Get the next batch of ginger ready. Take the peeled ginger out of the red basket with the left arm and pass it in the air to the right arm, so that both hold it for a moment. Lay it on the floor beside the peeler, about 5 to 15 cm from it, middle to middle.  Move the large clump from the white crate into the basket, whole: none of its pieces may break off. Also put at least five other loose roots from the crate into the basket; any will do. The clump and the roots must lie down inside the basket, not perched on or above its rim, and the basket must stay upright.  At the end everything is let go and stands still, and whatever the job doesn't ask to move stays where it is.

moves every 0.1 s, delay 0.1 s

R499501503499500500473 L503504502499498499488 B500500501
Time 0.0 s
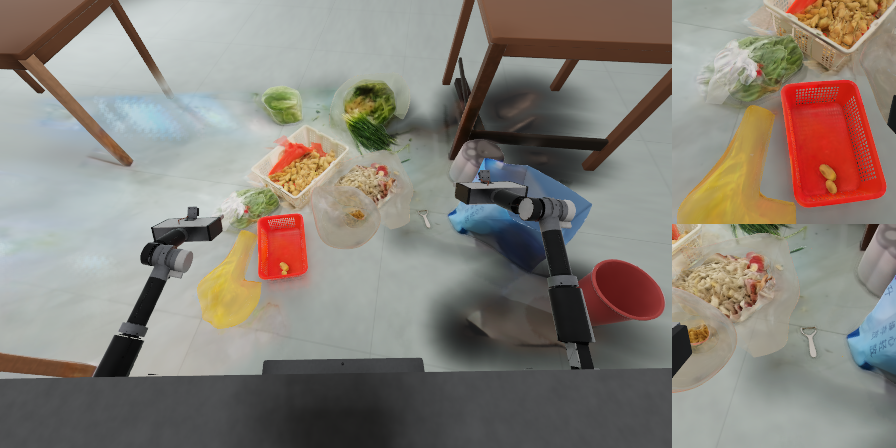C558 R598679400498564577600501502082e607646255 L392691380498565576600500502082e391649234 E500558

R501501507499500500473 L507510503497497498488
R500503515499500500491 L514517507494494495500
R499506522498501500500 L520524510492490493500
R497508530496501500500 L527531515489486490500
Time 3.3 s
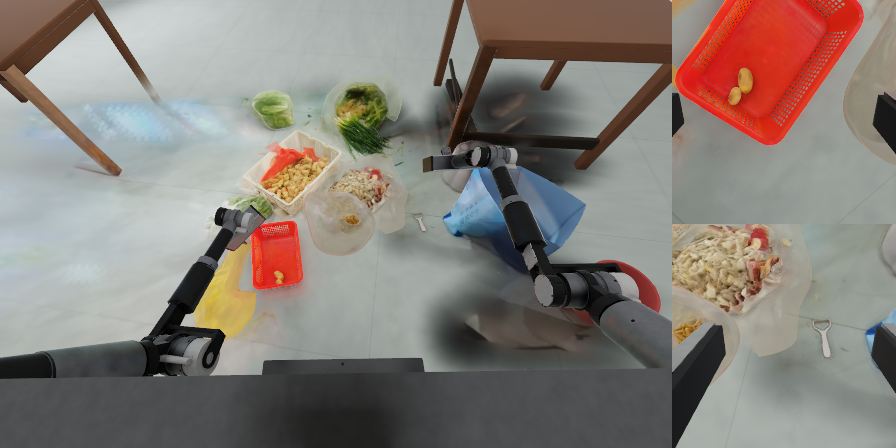C558 R587695428496579562600500506055e600629293 L421733382497594535568476569071e421641269 E500558

R492501492 L492501484500499500500 B520501490
R491501492500499499500 L493501484500498500500 B520501490
R490501492500498500500 L493502483 B519501490
R490501492 L493501483500499500500 B519501490
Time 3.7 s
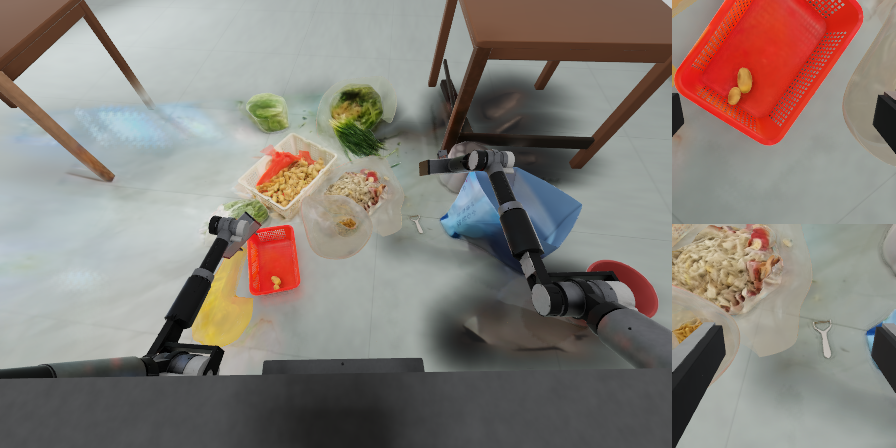C558 R579695425495579562600500508055e594632290 L414733376497594535567476571071e416645262 E500558

R491500492 L493501483500498500500 B519501490
R491501492500498500500 L493501483 B520501489
R490501492 L493501483 B520501490
R491501492 L493501483499499500500 B520501490
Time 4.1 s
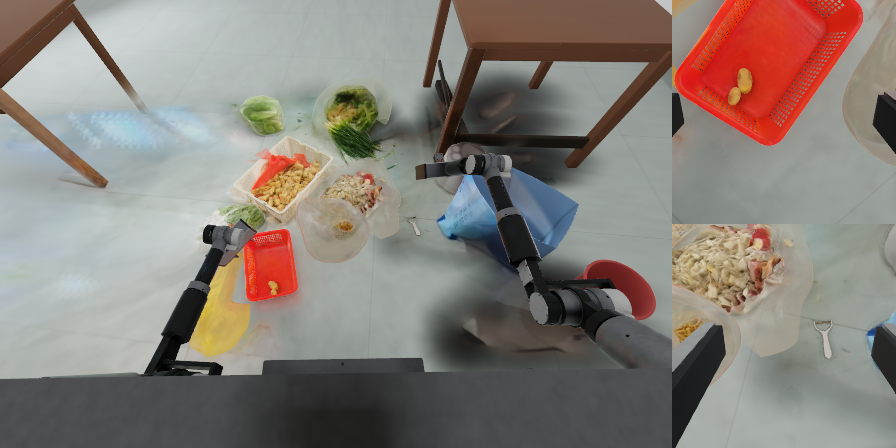C558 R575694422494579562600501508055e591633287 L411732372497594535567476570071e414646258 E500558

R491500491500499500500 L494501483499498500500 B520501489
R491500491 L494501484 B520501490
R491501492500498500500 L494501484500499500500 B520500490
R491501492 L493501484500498500500 B520500490
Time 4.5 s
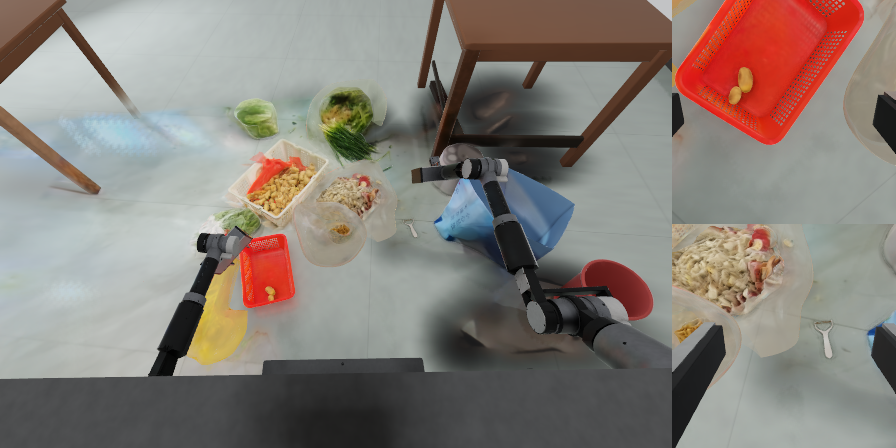C558 R573693418493578562599501511055e593634283 L410731363496594534565476573071e418646249 E500558

R492501492 L494501483 B520500490
R491501492500499500500 L494501483 B520500490
R491500491500498500500 L494501483500499500500 B520500489
R491500491 L494501483 B520500489
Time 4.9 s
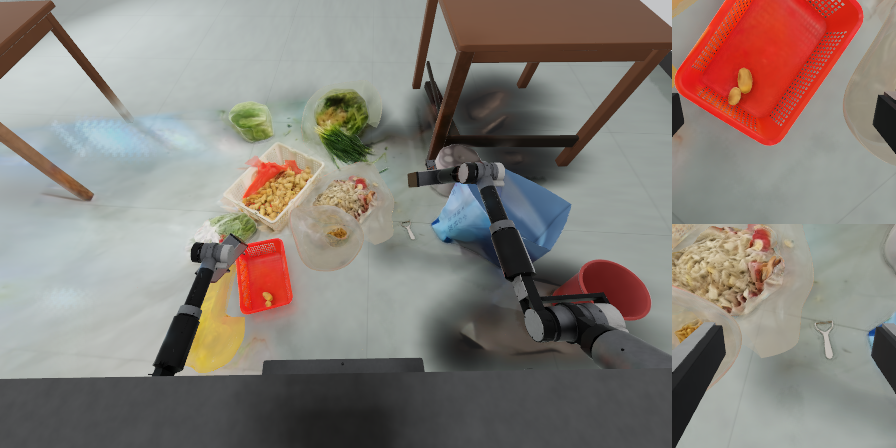C558 R571695411492578561599501513055e594638277 L409732354495594534563476574071e420649239 E500558

R492501492500498500500 L494501483500498500500 B520500489
R491501491 L494501483 B520500490
R491501491 L494501482 B520500490
R491501491500499500500 L494501483500498500500 B520500490
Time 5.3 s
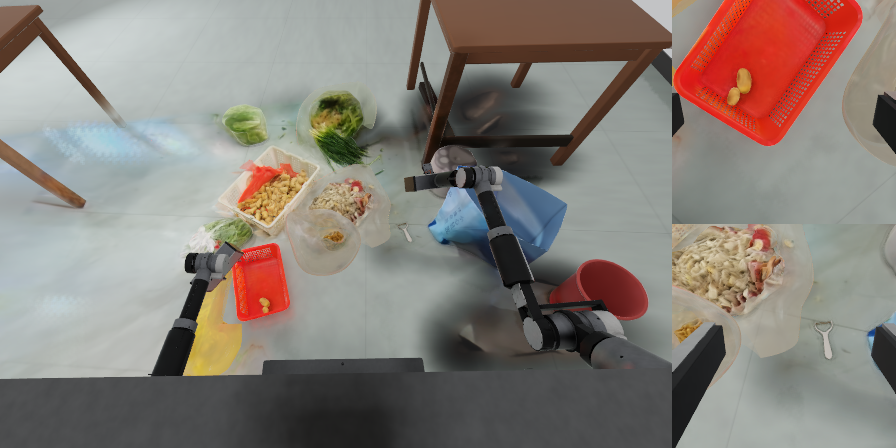C559 R566697414489578561598501517055e595642281 L407735349494594534560476576071e424652235 E500558

R492500491 L494501483 B520500490
R492500491500498500500 L495501483 B520500490
R491500491 L494501483499499500500 B520500490
R492501491 L495501482499498500500 B520500490
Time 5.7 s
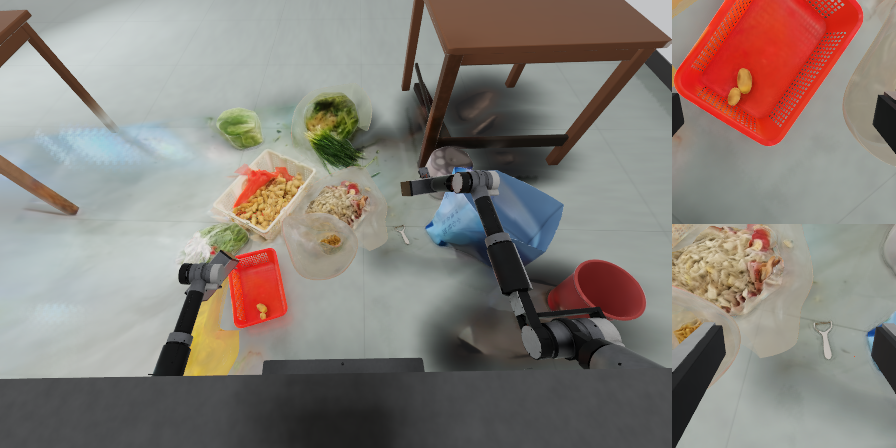C558 R562697407489578561599500517055e590643274 L403735342494594534560476576071e420651229 E500558

R491500491500498500500 L495500482 B520500490
R492500492 L495501483500499500500 B520500490
R492501492 L494501483 B520500490
R492501491500499500500 L495501483500499500500 B520500490
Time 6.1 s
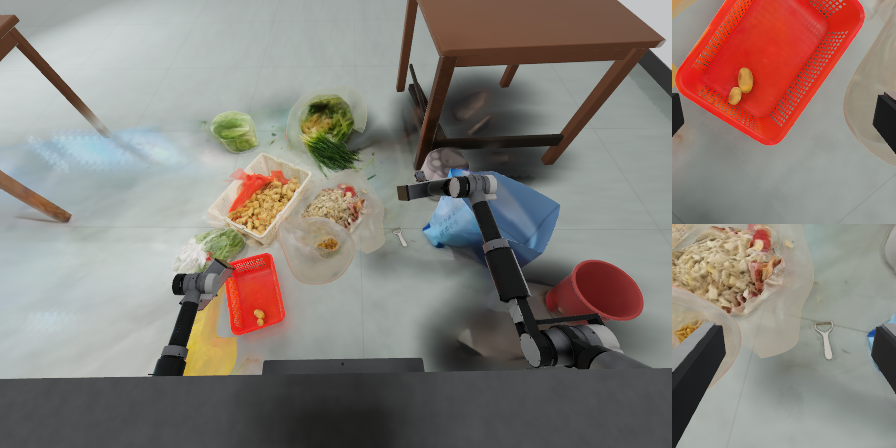C558 R558692405488578561598501519055e589640273 L400730337493594534559477578071e420646224 E500558

R492501490 L495501483500498500500 B520500489
R492500490500498500500 L495500482 B520500489
R491500491 L495500482500499500500 B520500489
R492501491 L495501483500498500500 B520500490
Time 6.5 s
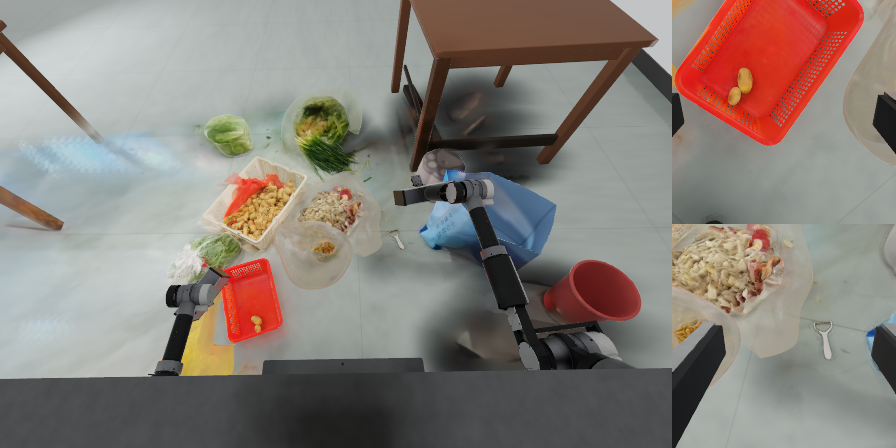C558 R557694400487578561598500521055e590643268 L400732329492594534557476579071e422647217 E500558

R492501491500498500500 L496501483 B520500490
R492500490 L496500482 B520500490
R492500490 L495501482499499500500 B519500490
R492501491500499500500 L495501482499498500500 B519500490
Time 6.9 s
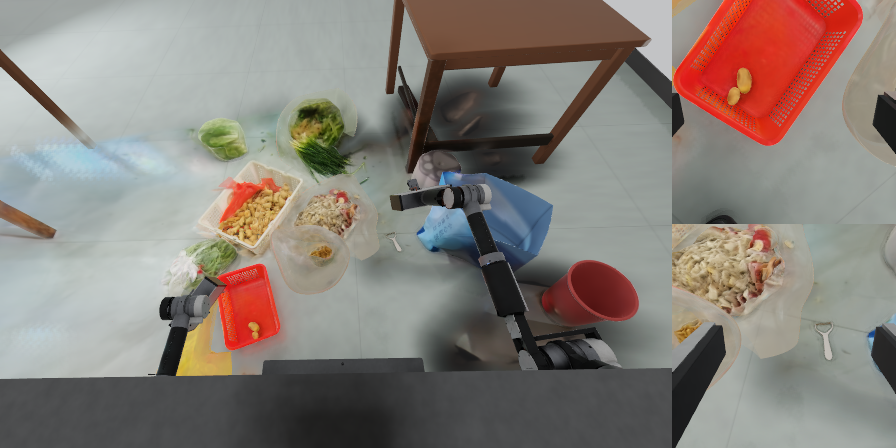C559 R552697387487578561598501521055e586647255 L396735315492594534557477579071e419649203 E500558

R492501491 L496500483 B520500490
R493500491500498500500 L496501483500499500500 B520500490
R492500490 L495501482 B520500490
R493500491 L496501482500498500500 B520500490
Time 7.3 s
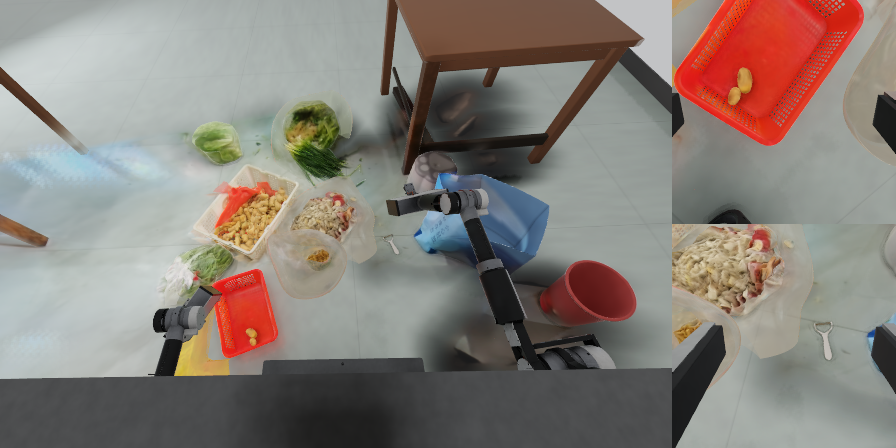C558 R553697391484578560597500526055e593648262 L400735312491594533553476582071e429648202 E500558

R492501490500499500500 L496500482 B520500489
R492501490500498500500 L496500482 B520500489
R492501490 L496500482500499500500 B520501490
R493500491500499500500 L496501483500498500500 B520501490
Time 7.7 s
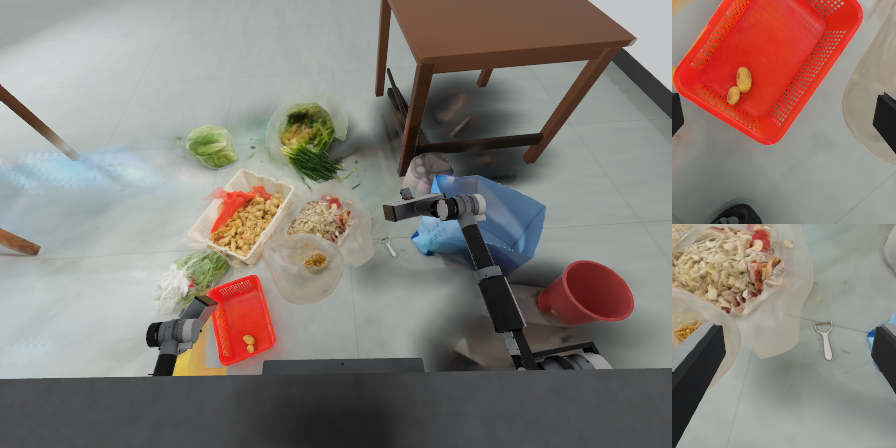C558 R543694389483578560596500527055e585646260 L392731308490594534552476582071e422642198 E500558

R493500491500498500500 L496501482 B520501490
R493501491 L496500482499499500500 B520500490
R493500490 L496500482 B520500490
R492500490500498500500 L497500483500498500500 B520500489
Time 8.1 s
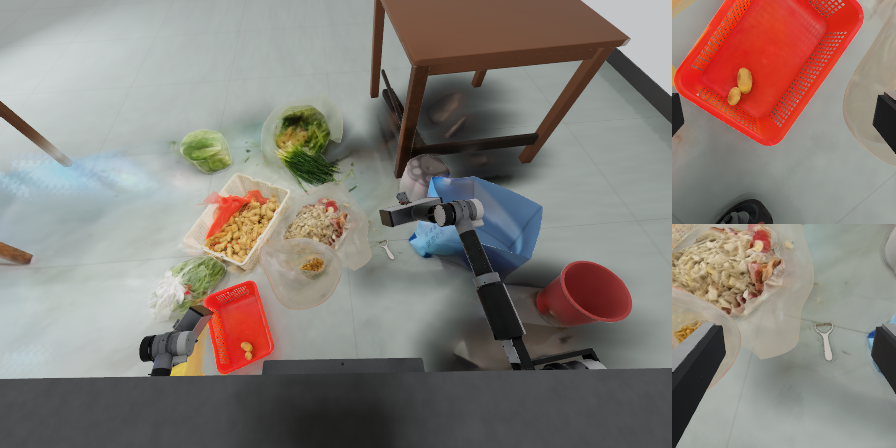C558 R541694382482578559596500529055e585647255 L391732299490594533550476583071e423640191 E500558

R493501490 L497501482e507493488 B520500489
R494501490 L497501482 B520500489
R493501490500499500500 L496500482500499500500 B520500490
R492500490 L496500482500498500500 B520500490
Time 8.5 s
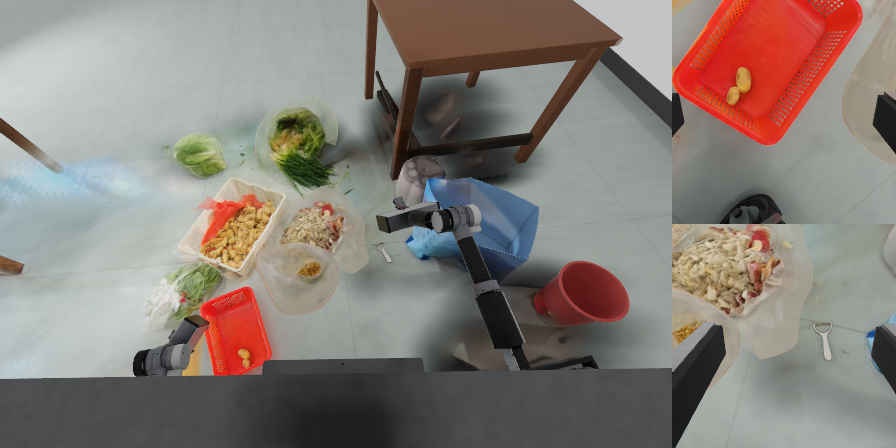C558 R540695378481578559595500530055e586648251 L391733293490594533549476584071e426638186 E500558

R493500490500498500500 L497501482 B520500490
R493500490 L497501482499499500500 B520500490
R494501490 L497500482 B520500490
R494501490499499500500 L497500483500498500500 B520501490
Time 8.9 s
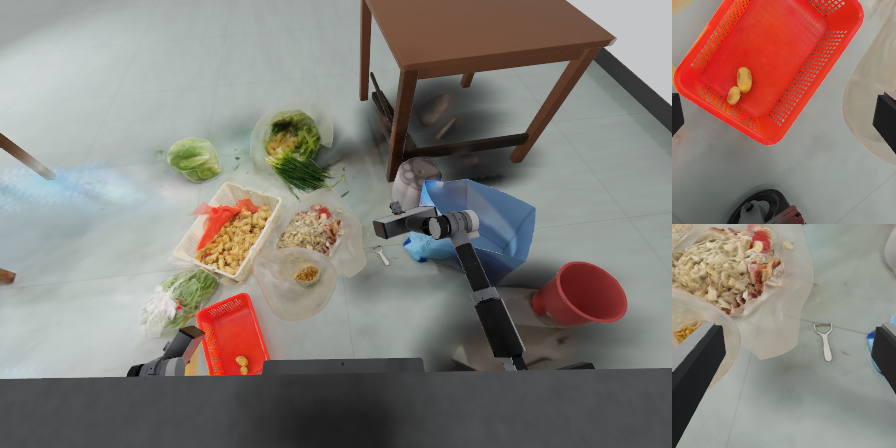C558 R537693375480578559595500531055e584647248 L390731287489594532548476584071e426632182 E500558

R493500490499498500500 L497501482 B520501490
R493500491 L498501482 B520501489
R493501490500498500500 L497500482500499500500 B520500490
R493500490 L497500482500498500500 B520500490
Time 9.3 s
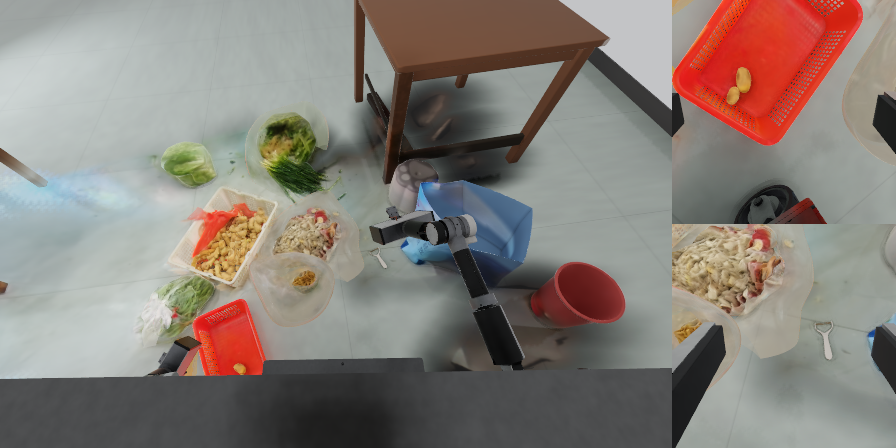C558 R533692370479579558594500534055e583646245 L388730279488594533546476585071e426628176 E500558

R494500490 L498500481 B520500490
R493501489500499500500 L498500482499499500500 B520500490
R493501489500498500500 L497500482 B520500490
R494500490 L498500482500498500500 B520500489
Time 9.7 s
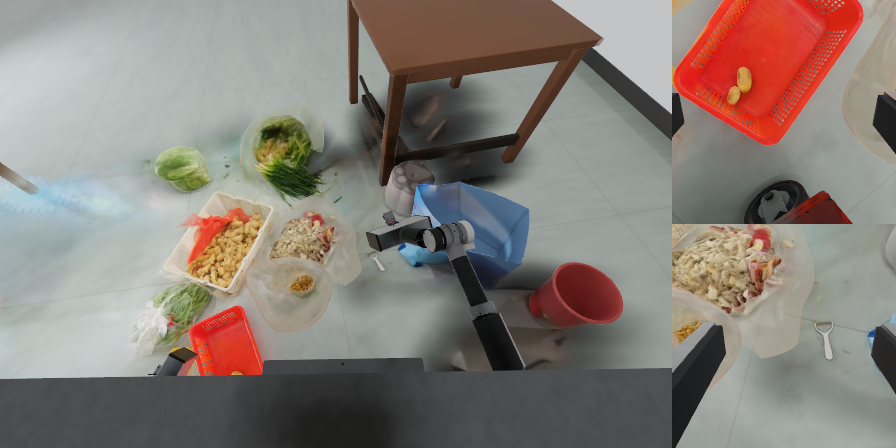C558 R528695367477579557593500536055e581649243 L385733272488594532544476587071e426626172 E500558

R494500490500499500500 L498501481 B520500490
R494501489500498500500 L498501482 B520501490
R494501489 L497500482500499500500 B520501489
R494500490500499500500 L498500482500498500500 B520501490
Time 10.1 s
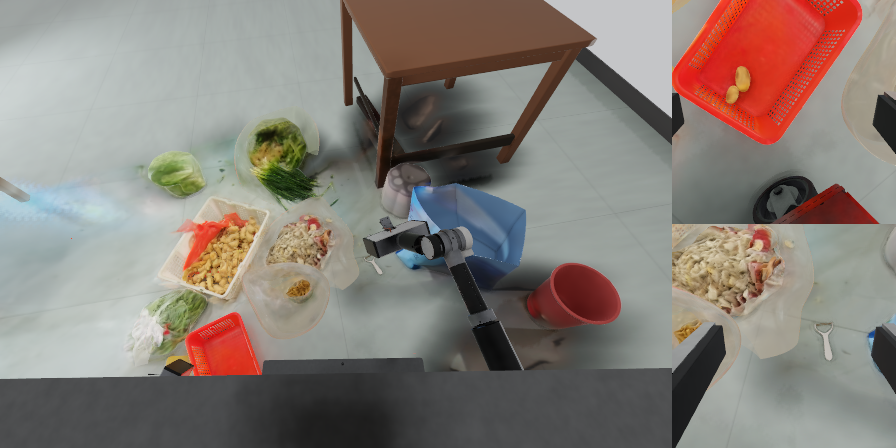C558 R528694361477579557593500537055e582649238 L386732265488594532543476587071e428621167 E500558

R494500490 L498500482 B520500490
R494500490500498500500 L498500482499499500500 B520500490
R493501489 L498500481 B520500490
R494501489 L499500482500498500500 B520500489
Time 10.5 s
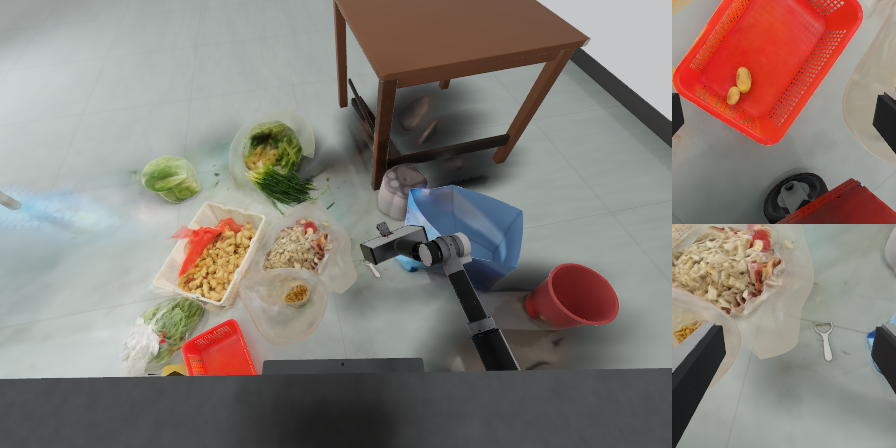C557 R525693355476579557592500539055e582648233 L385731256487594532542476588071e428617161 E500558

R494500489500499500500 L499501482e507490493 B520500489
R494500489500498500500 L499501482 B520501490
R494500490 L498500482499499501500 B520501490
R494501490500498500500 L498500482499498501500 B520501490
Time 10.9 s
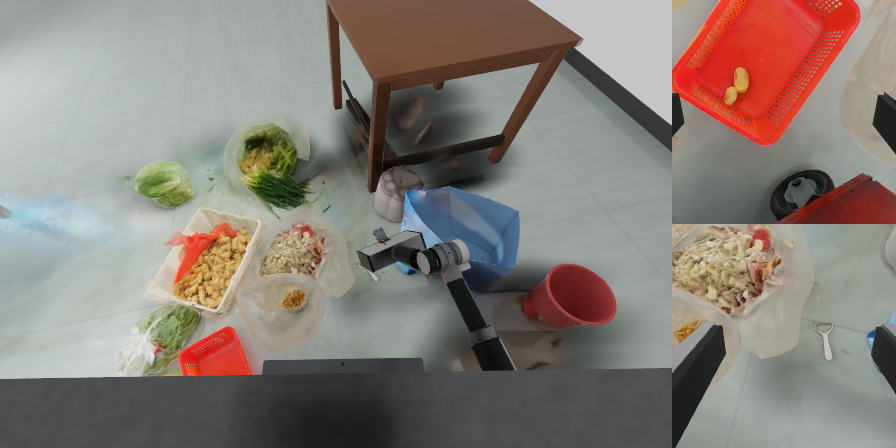C557 R520693356475579556591500541055e578648235 L381731255486594532540476589071e426612164 E500558

R494501489 L499500482 B520500490
R495501489 L499500482500499500500 B520500490
R494500489500499500500 L499500481 B520500490
R494500489 L499500481500499500500 B520500490
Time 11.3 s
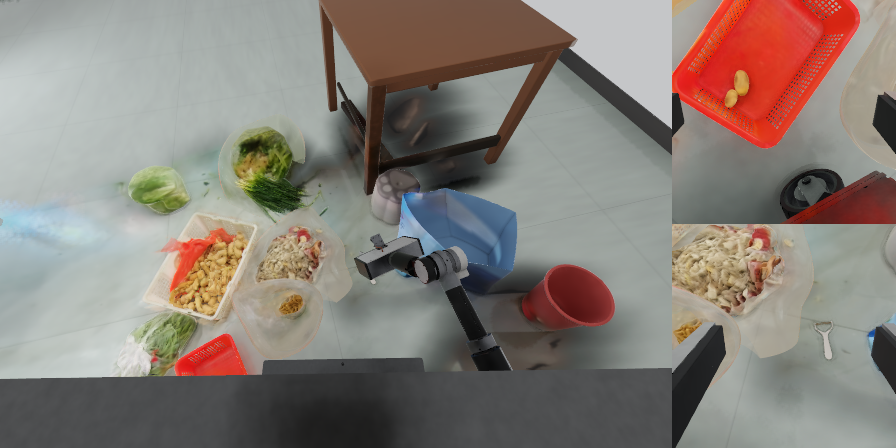C558 R519695347473579555590500543055e581650228 L383732242485594532537476590071e431610155 E500558

R494500489500498500500 L499500481500498500500 B520501490
R494500489 L499500482 B520501490
R496501489 L499500482499499500500 B520501489
R495501488500498500500 L500500481 B520500489
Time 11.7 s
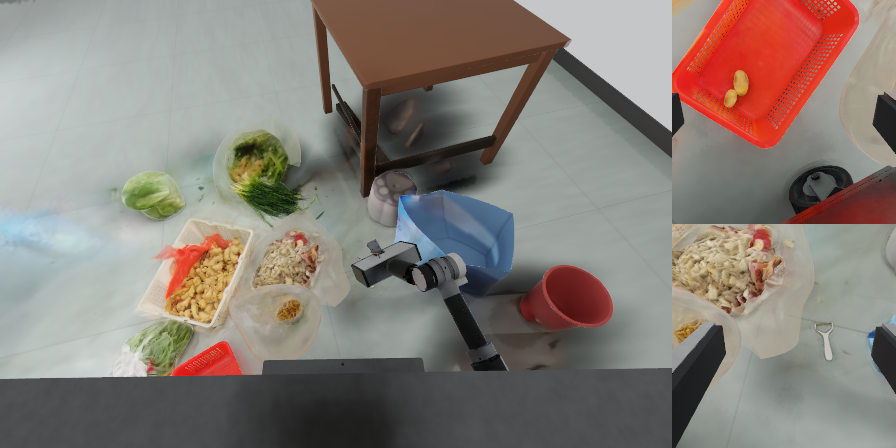C559 R517695344472579555589500545055e582650226 L384732237484594531536476590071e432605154 E500558

R494500489 L500500482500499500500 B520500489
R494500490 L500501482500498500500 B520500490
R495501489500499500500 L499501482 B520501490
R495501489500498500500 L499500482499499500500 B520501490
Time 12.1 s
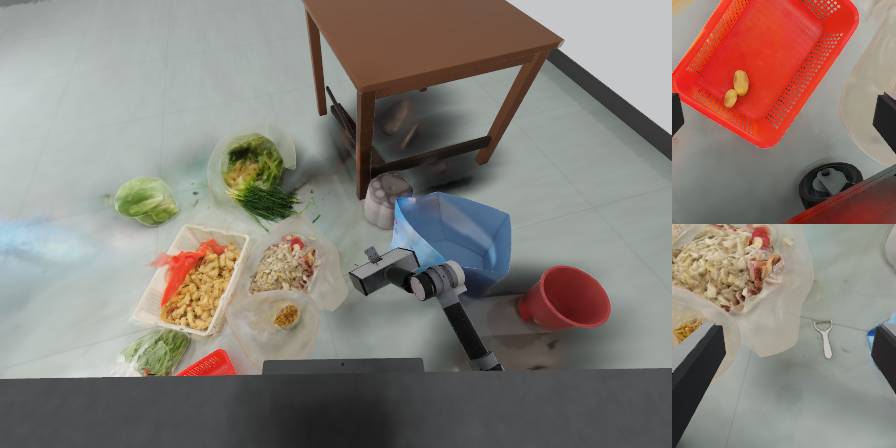C557 R516697339472579554589500546055e582651222 L384734230484594531534476591071e433603152 E500558

R495500489 L500500482499499500500 B520501490
R495500489500499500500 L500500482500498500500 B520500490
R495500489 L500500482 B520500490
R495500489500498500500 L500500481 B520500490
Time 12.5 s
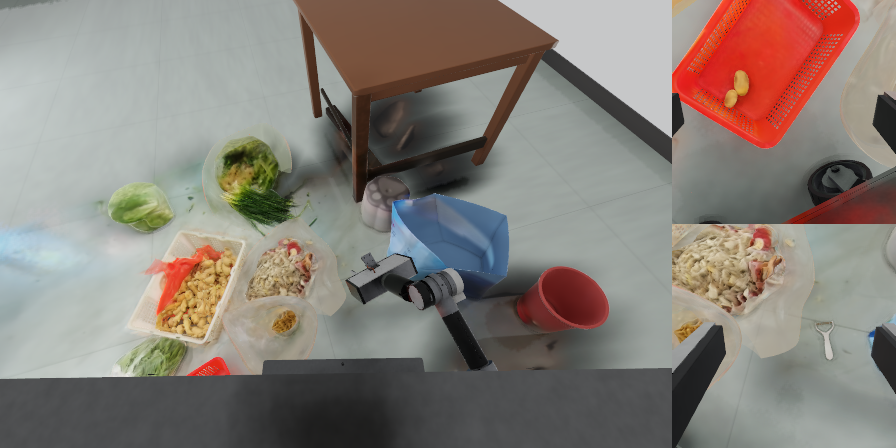C558 R511694337471579554588500548055e580648221 L382731225483594531533476591071e430595152 E500558

R495501489 L500500482500499500500 B520501490
R495501489 L501500482 B520501489
R497500493 L501500489 B515501492
R499500498 L500500496 B510500495
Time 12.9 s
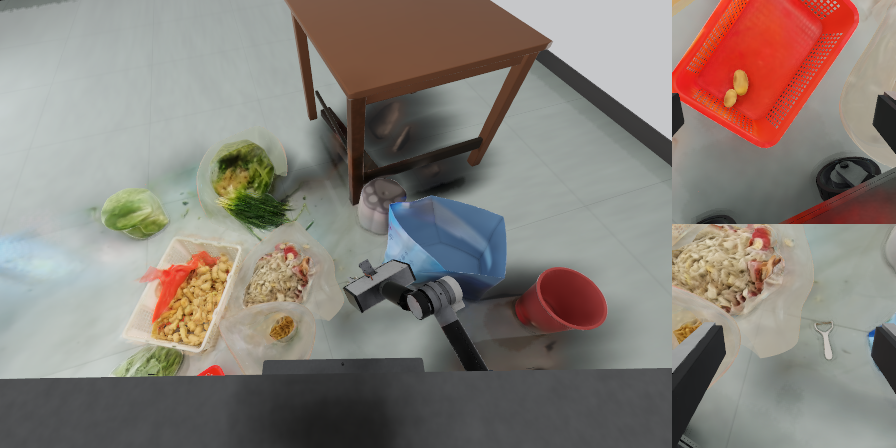C558 R512692329470579553587500550055e582645214 L384729214483594531531476592071e433590146 E500558

B506500497
hold
hold
hold
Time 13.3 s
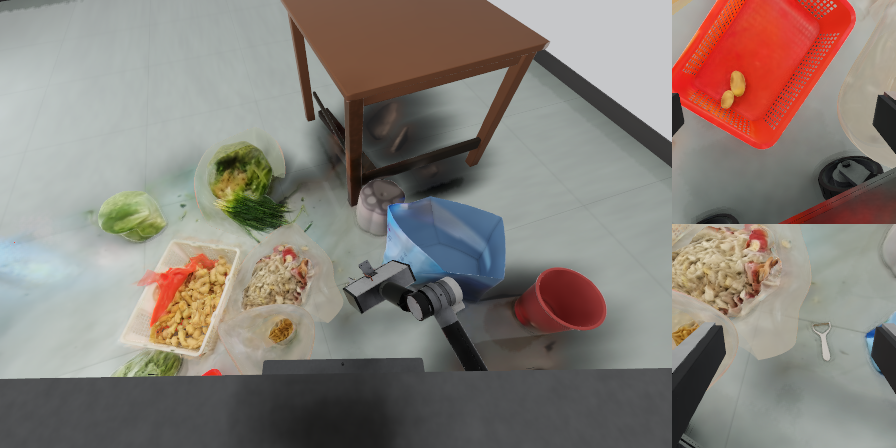C558 R512692330469579553586500550055e584646216 L386729214482594530531476592071e435591146 E500558

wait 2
R500507500e502508501 L500507500e501508500
R500514499e502515501 L500514500e501515500
R500518500e501518500 L500518500e500518500
R500518500e500517500 L500518500e500518500
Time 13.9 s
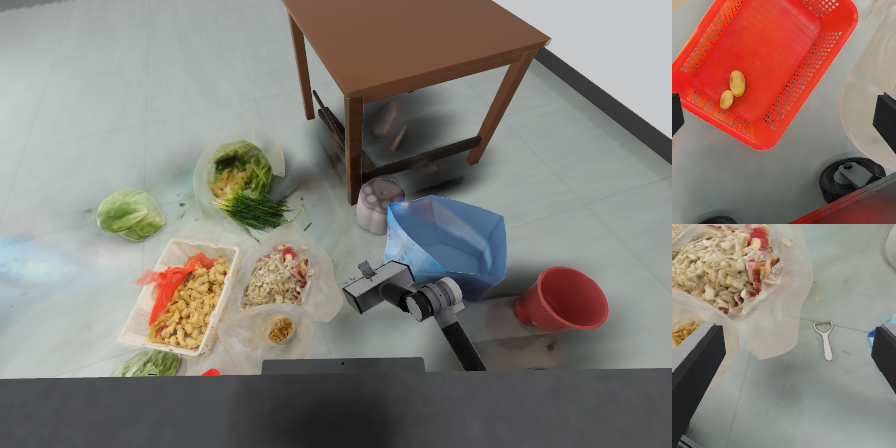C559 R510697326469579553587500550055e582651212 L384735212483594531531476592071e432595143 E500558

R500518500e500517500 L499518500e500518500
R500518500e500518500 L500518500e500518500
R500518500e500518500 L500518500e500518500
R500518500e500518500 L500518500e500518500
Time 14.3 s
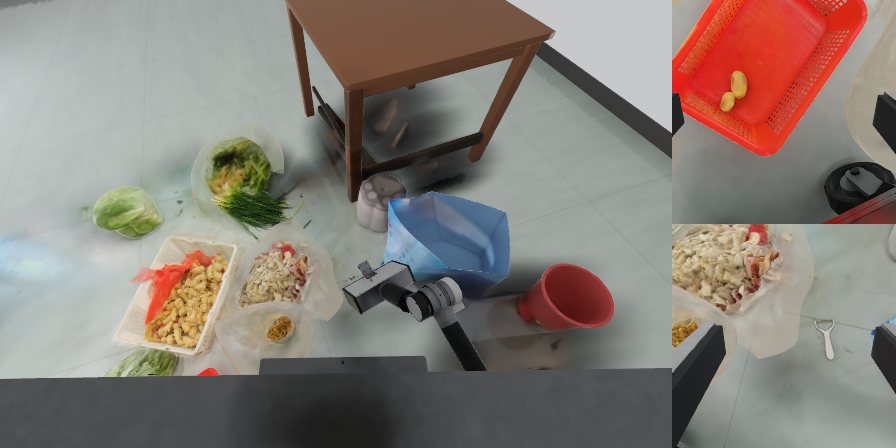C558 R509699332469579553586500551055e582653220 L384736216482594530529476592071e434597149 E500558

R500518500e500518500 L500517500e500518500
R500518500e500518500 L500518500e500518500
R500518500e500518500 L500518500e500518500
R500517500e500518500 L500518500e500518500
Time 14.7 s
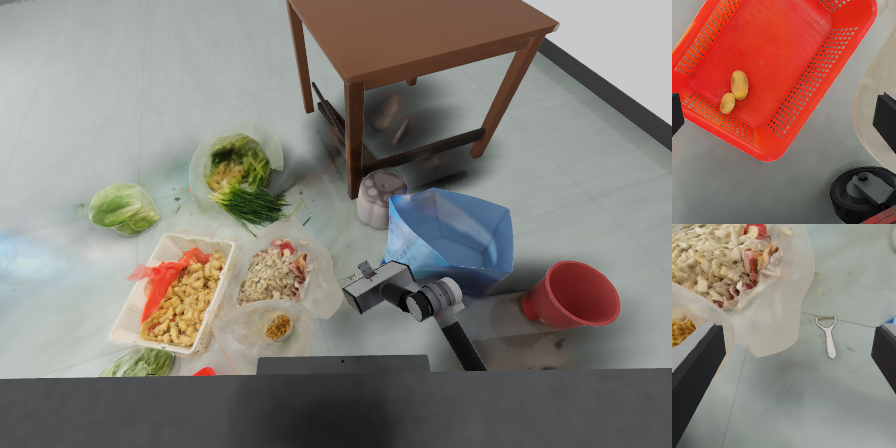C558 R509696328469579553587500549055e580649214 L382733214483594530531476592071e430594146 E500558

R500518500e500518500 L500518500e500518500
R500518500e500518500 L500518500e500518500
R500518500e500518500 L500518500e500518500
R500518500e500518500 L500517500e500518500
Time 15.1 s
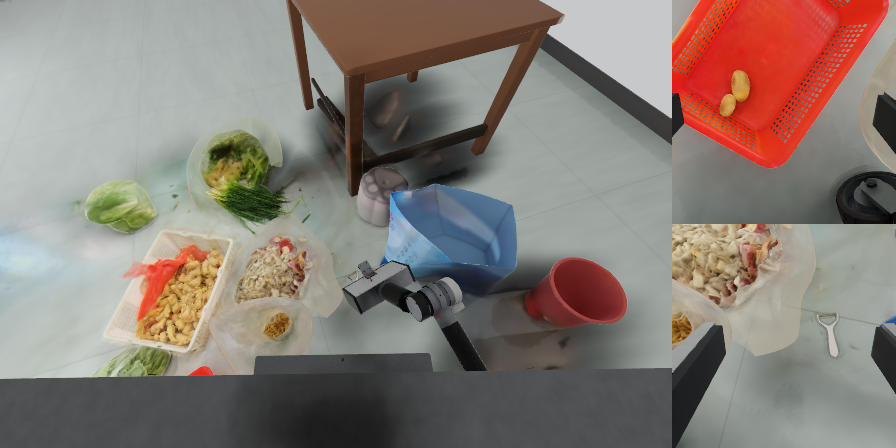C558 R512694329469579553587500550055e584648216 L386731214482594530530476592071e435592146 E500558

R500518500e500518500 L500517500e500518500
R500518500e500517500 L500518500e500518500
R500518500e500518500 L500518500e500518501
R500518500e500518500 L500518500e500518500
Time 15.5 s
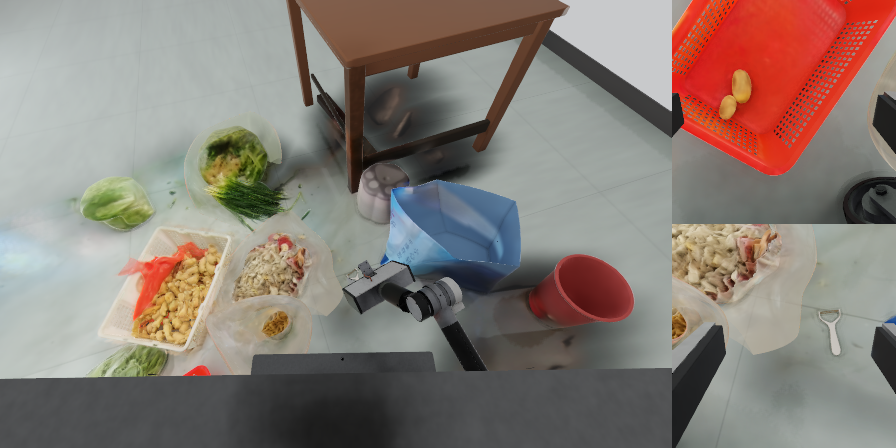C558 R512695327470579553587500549055e582649213 L384732214483594531531476592071e432593146 E500558

R500518500e500518500 L500518500e500518500
R500518500e500518500 L500518500e500518500
R500518500e500518500 L500518500e500518500
R500518500e500518500 L500518500e500518500
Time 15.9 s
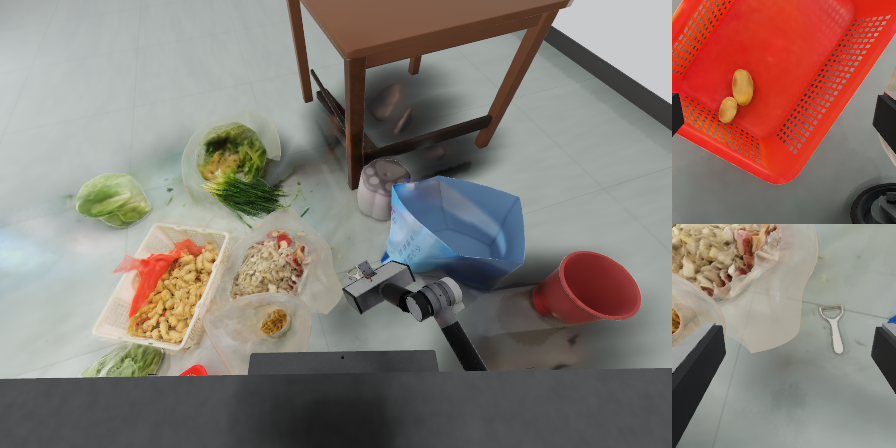C558 R512696326470579553587500549055e583649212 L385733212483594530531476592071e433594144 E500558

R500518500e500518500 L500518500e500518500
R500518500e500518500 L500518500e500518500
R500518500e500518500 L500518500e500518500
R500518500e500518500 L500518500e500518500
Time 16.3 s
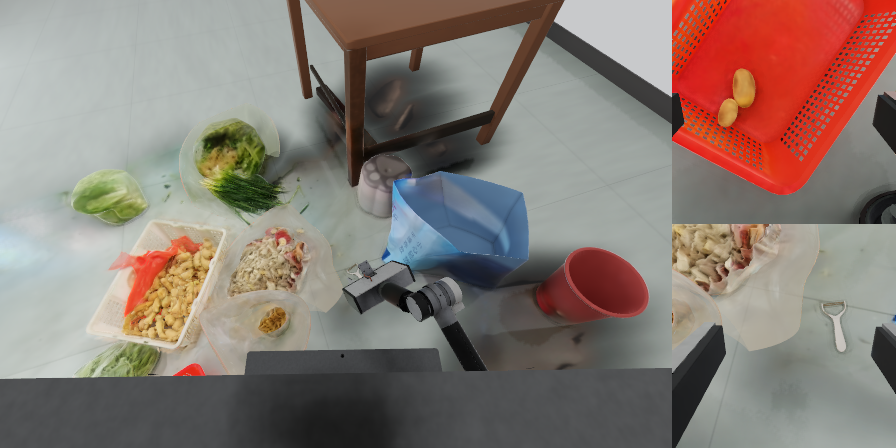C559 R513696330469579553587500550055e585650216 L387734215482594530530476592071e436594147 E500558

R500518500e500518500 L500518500e500518500
R500517500e500518500 L500518500e500518500
R500518500e500517500 L500518500e500518500
R500518500e500517500 L500518500e500518500
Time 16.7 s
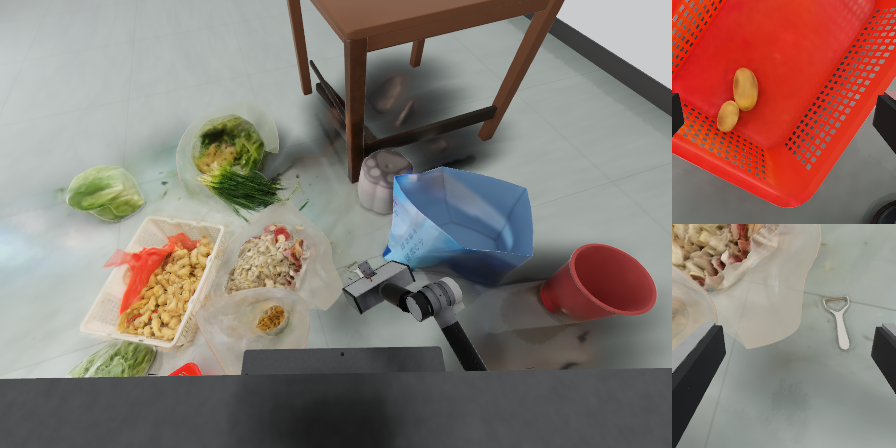C558 R509694329469579553586500551055e583648216 L384732212482594530529476593071e434593145 E500558

R500518500e500518500 L500517500e500518500
R500518500e500518500 L500518500e500518500
R500518500e500518500 L500518500e500518500
R500518500e500518500 L500518500e500518500
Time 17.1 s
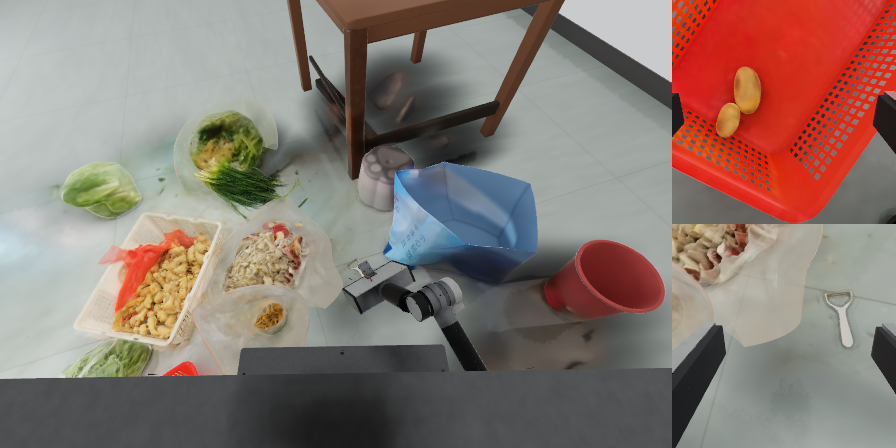C558 R511695329469579553586500551055e584649216 L386732213482594530529476593071e435593145 E500558

R500518500e500518500 L500518500e500518500
R500518500e500518500 L500518500e500518500
R500518500e500518500 L500518500e500518500
R500518500e500518500 L500518500e500518500
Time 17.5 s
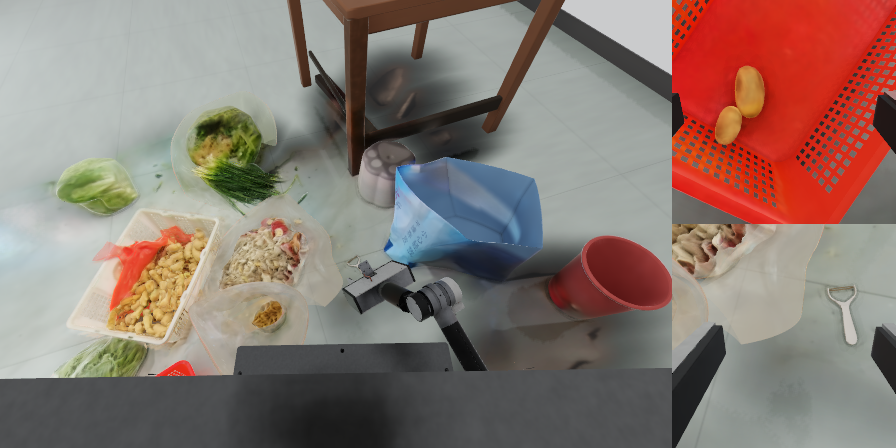C558 R512696326469579553587500550055e584650213 L386733211482594530530476592071e435594143 E500558

R500518500e500518500 L500517500e500518500
R500517500e500518500 L500517500e500518500
R500512500e500512500 L500512500e500512500
R500506500e500506500 L500506500e500506500
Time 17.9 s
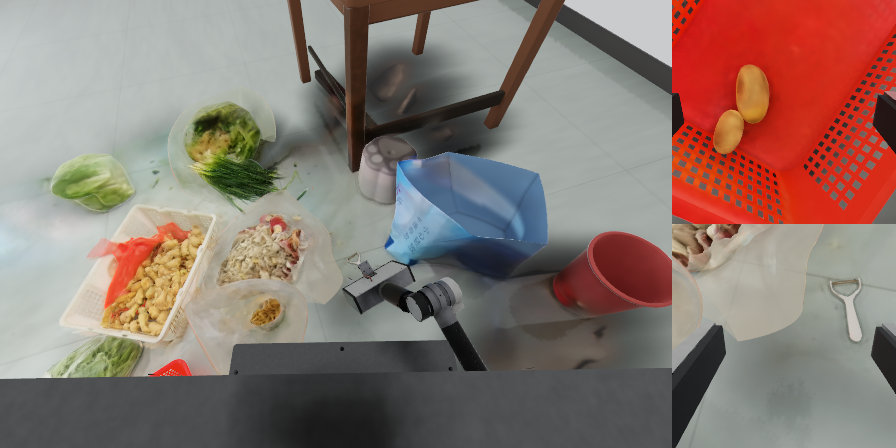C558 R515694332469579553587500550055e587647218 L389731217483594530530476592071e437592149 E500558

R500503500e500503500 L500503500e500503500
R500503500e500504500 L500503499e500503500
R500503500e500505500 L500503500e501504500
R500503500e499506500 L500503500e500504499
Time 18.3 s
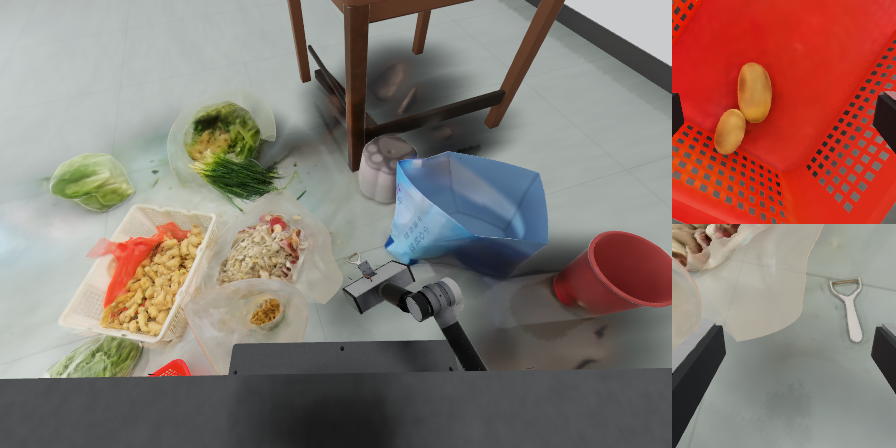C558 R515694332469579553587500550055e587647218 L389732216483594530530476592071e437592149 E500558

R500504500e500505500 L500504500e500504499
R500503500e500504500 L500503500e500503500
R500503500e499505500 L500502500e500503499
R500503500e499506499 L500503500e500504499
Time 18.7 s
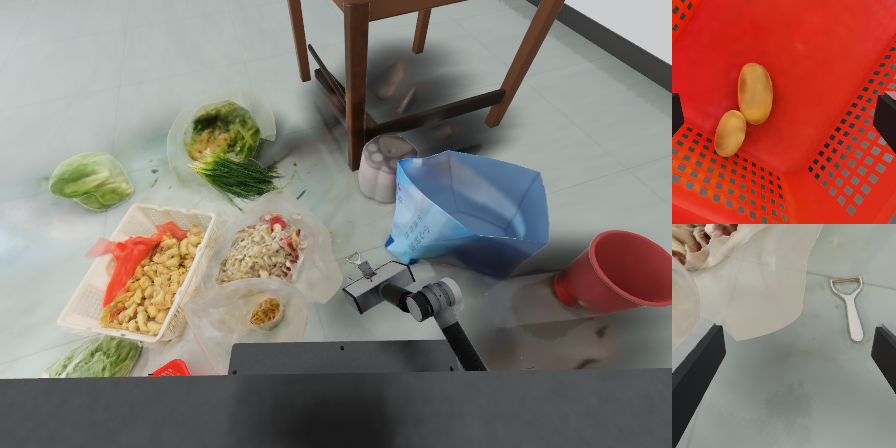C558 R515694332469579553587500550055e587647218 L389732217483594530531476592071e437592149 E500558

R500503500e500504500 L500504499e500504500
R500503500e500503500 L500503500e500503500
R500503500e500504500 L500503500e500504500
R500503500e500505500 L500503500e501504500
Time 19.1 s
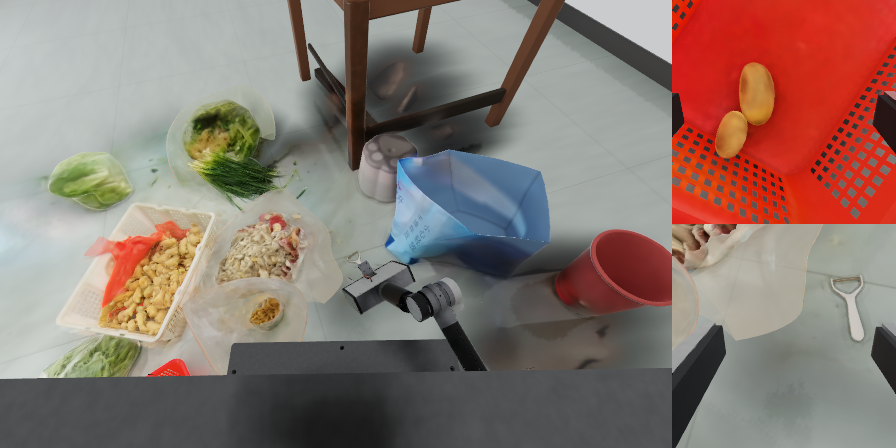C558 R511694329470579554587500549055e582648214 L384732214483594530531476592071e432592146 E500558

R500503500e499506500 L500503500e500504499
R500502500e500504499 L500502500e500503499
Re500502499 Le500501500
Re500502500 Le500501500
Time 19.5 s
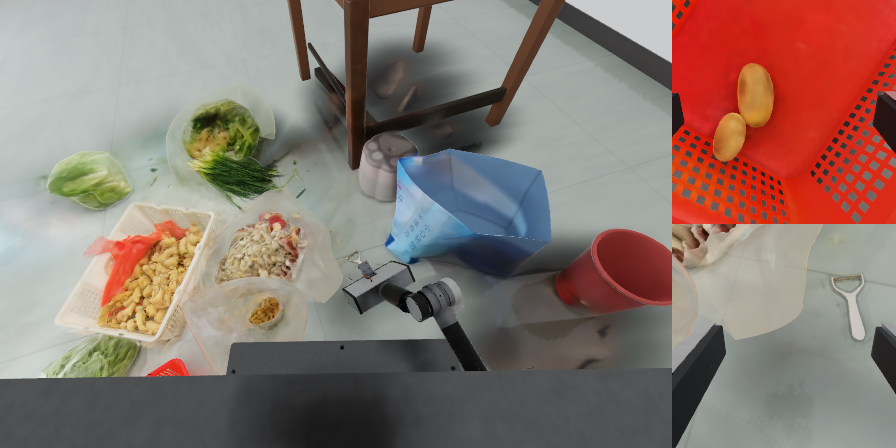C558 R511694329470579554587500549055e582648214 L384732214483594530531476592071e431593147 E500558

Re500502500 Le500501500
Re500502500 Le500501500
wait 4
L500506500497499498493
L500511501495499497493
L500521504491500495500
L501529503487500493500e456532505
L500531506487501492500e444534507
